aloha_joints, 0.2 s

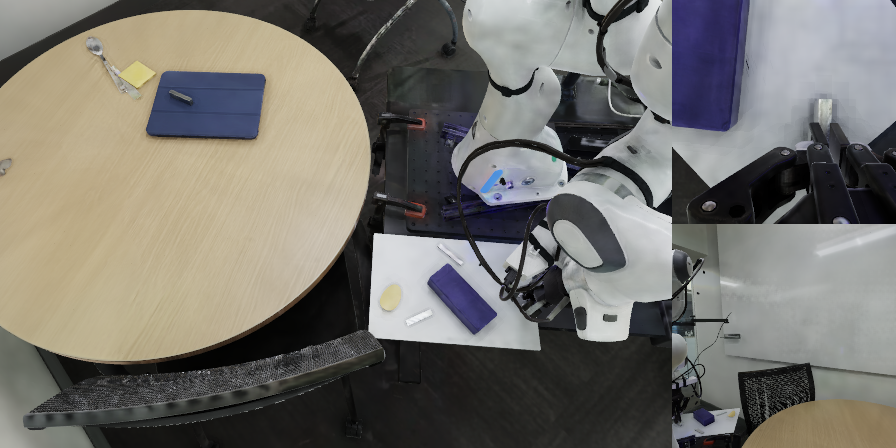R joints 79 9 19 -166 -37 160 -4, -48 257 58, 19 -18 -97, -67 -74 0, 10. Camera 268 542 848, 3 -45 -89, -100 -7 0
[1.386, 0.163, 0.328, -2.896, -0.641, 2.784, -0.077, 0.11]

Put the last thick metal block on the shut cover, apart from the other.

[1.378, 0.136, 0.357, -2.902, -0.583, 2.769, -0.116, 0.00]
